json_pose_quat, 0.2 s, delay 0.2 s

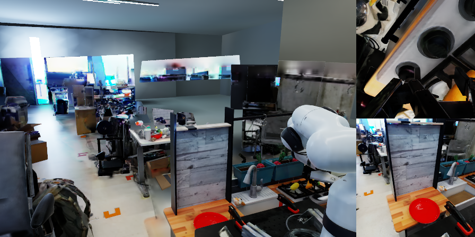R 519 -574 72, 22 -25 -94, 77 64 1, 51. Camera -351 598 763, 93 -30 -22, -31 -95 0
{"arm": {"position": [0.519, -0.574, 0.072], "rotation": [0.156, 0.422, 0.891, -0.066], "gripper": 0.051}}

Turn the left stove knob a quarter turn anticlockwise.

{"arm": {"position": [0.506, -0.514, 0.077], "rotation": [0.054, 0.443, 0.894, -0.029]}}
